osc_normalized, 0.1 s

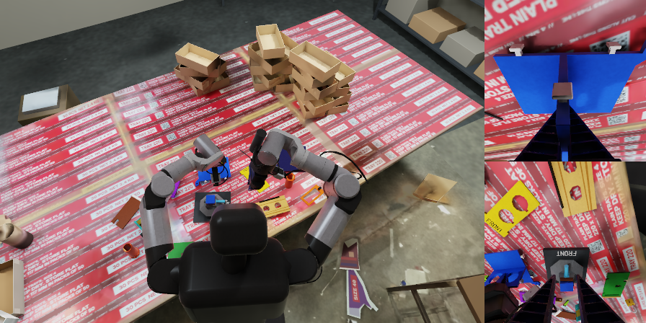R 352 -76 194, 1 21 -98, -100 4 0, 30. L 562 85 49, 30 3 -95, -10 100 0, 8. Camera -200 -37 1220, 55 -1 -83, -6 -100 -3

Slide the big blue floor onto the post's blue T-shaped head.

[0.000, 0.000, 0.000, 0.000, 0.000, 0.000, 0.41, -0.016, 0.008, 0.060, 0.030, 0.017, -0.021, 1.00]
